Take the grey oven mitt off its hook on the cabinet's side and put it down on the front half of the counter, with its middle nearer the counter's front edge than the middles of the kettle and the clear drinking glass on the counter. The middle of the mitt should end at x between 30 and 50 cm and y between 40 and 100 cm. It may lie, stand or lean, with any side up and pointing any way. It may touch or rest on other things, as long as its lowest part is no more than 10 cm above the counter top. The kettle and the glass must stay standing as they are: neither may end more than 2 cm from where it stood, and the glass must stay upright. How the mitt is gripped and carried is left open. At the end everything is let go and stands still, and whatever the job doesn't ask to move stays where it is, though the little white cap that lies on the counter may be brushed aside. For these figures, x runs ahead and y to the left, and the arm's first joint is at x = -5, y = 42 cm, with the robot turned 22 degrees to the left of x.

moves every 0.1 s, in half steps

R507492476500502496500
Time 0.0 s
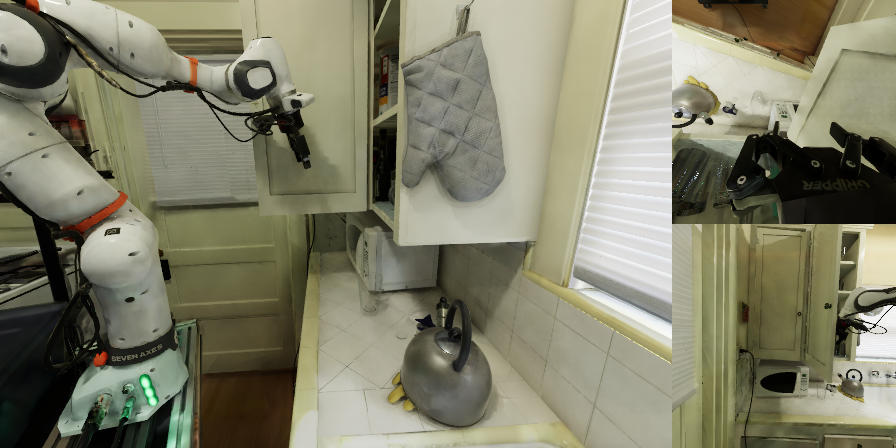C514 R477508474523592531465478591087e374462372

R514486454500504492500
R527470413501508484500
R536458375499510474500
R541444343499514462500
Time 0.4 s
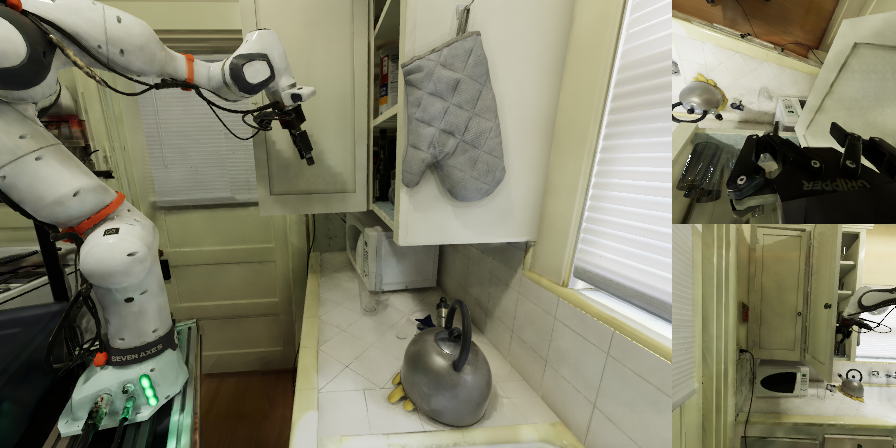C514 R481506467527591530467480592087e372462370

R542436327498516452500
R542432321498520444500
R540432319498522440500
R540430321496522438500
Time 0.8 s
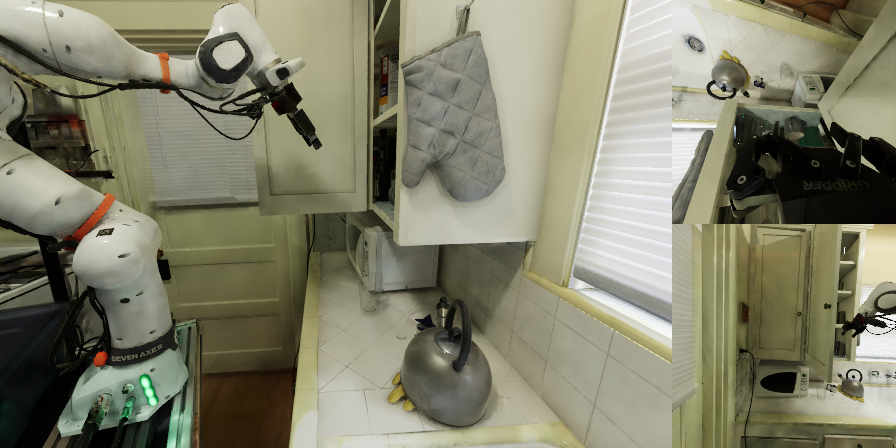C514 R490493441554580525474488596087e356470364

R542428321496524438500
R544424327496524438500
R546420331496524440500
R547412337494522442500
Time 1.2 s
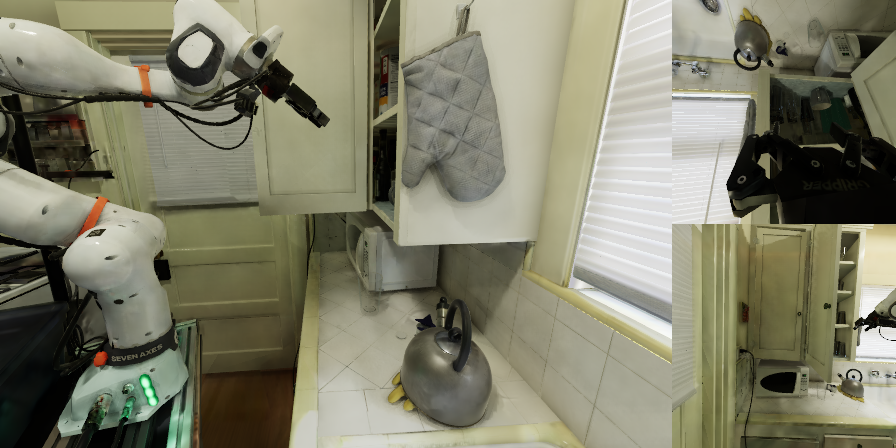C514 R497483420576563518483493598087e344479364

R547406341494522446500
R549396352494518452500
R551388360493516458500
R548388384495512470500
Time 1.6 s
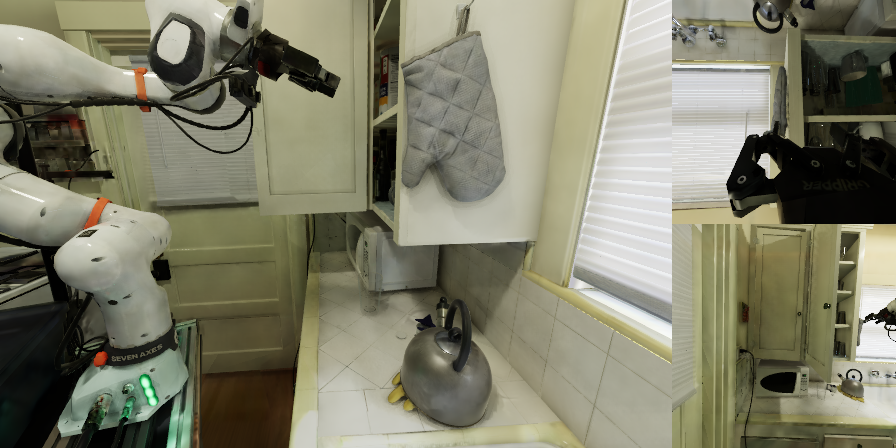C514 R505468397591542508492497600087e339482369

R547388404495508482500
R544402435494504490500
R541414457494502496500
R533444477494500498500
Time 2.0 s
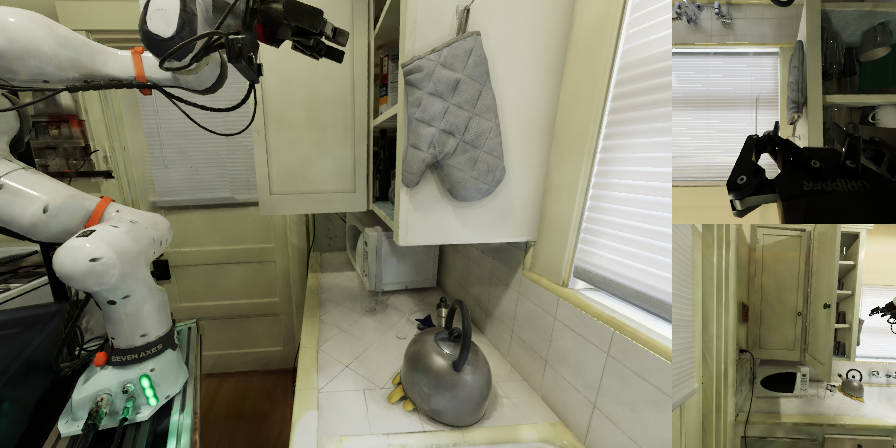C514 R510453385594533505496498600087e343478369

R524466489
R514484494
R508490496
R504492496
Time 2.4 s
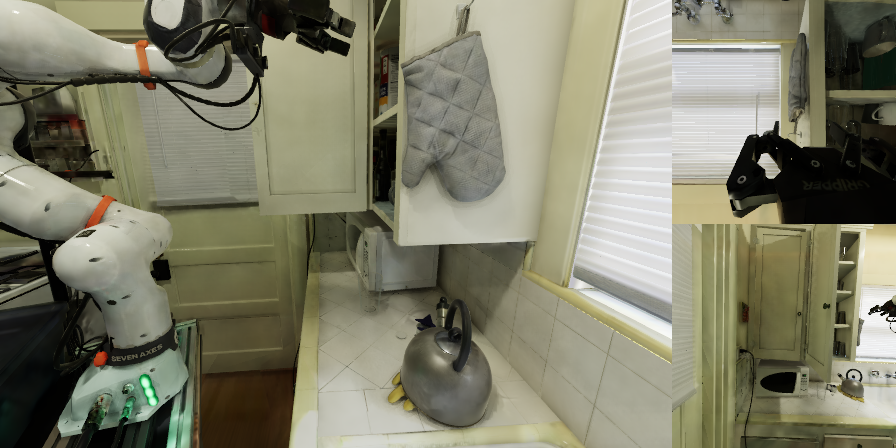C514 R512451385594533505496498600087e345477369

R504490496
R504492496
R502496498
hold
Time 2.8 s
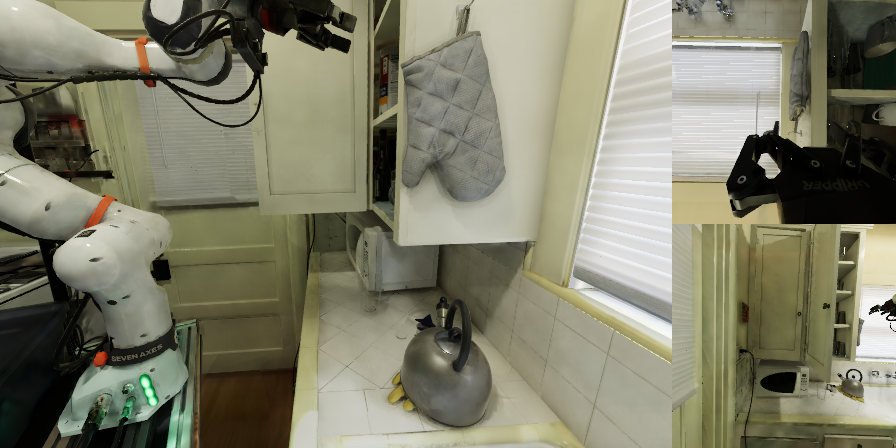C514 R512450384594533504495500600087e346476369

hold
hold
hold
hold
hold
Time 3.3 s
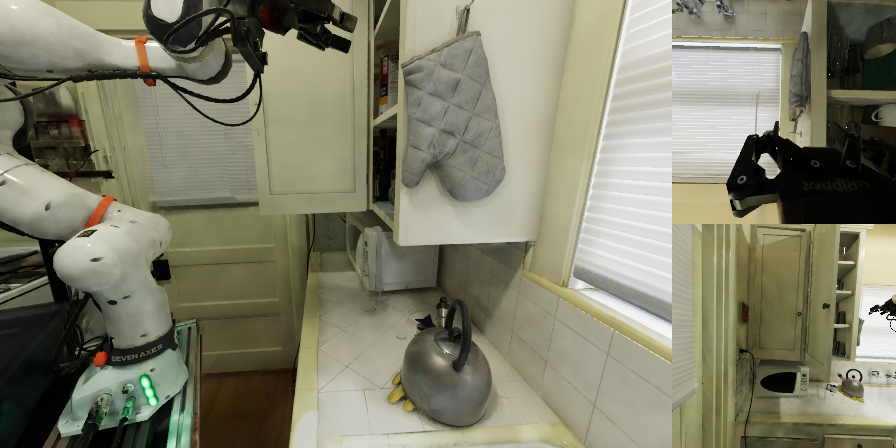C514 R512450384594534505495500600087e346476368

R528512499500500500467
R556522498500500500467
R590534499500500500469
R614536502500500498480
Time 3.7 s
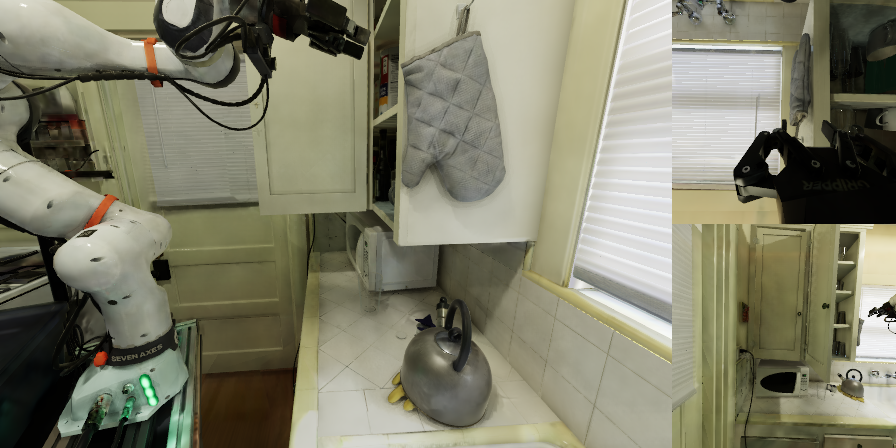C514 R516453384593536504495500600065e349474369

R620532504500500496489
R614526504
R598516503
R582510501500500494500
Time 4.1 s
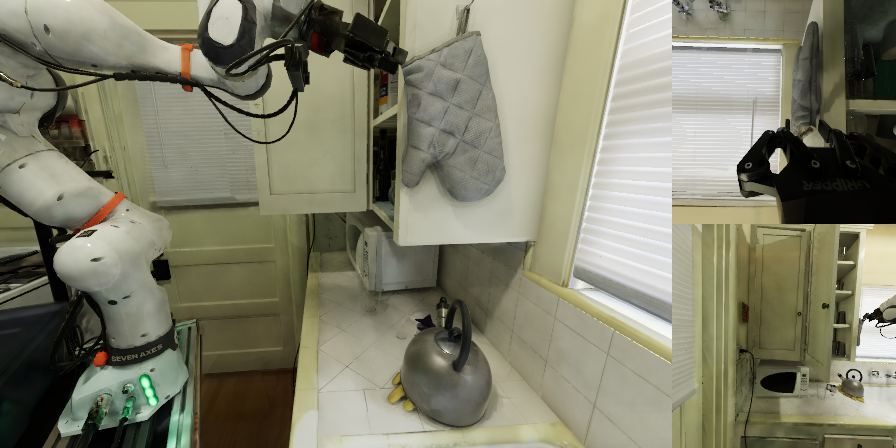C514 R532460384593537504495500600054e362466371

R564504500502500494500
R554500500502500492500
R544498499502500492500
R538498501502500492500
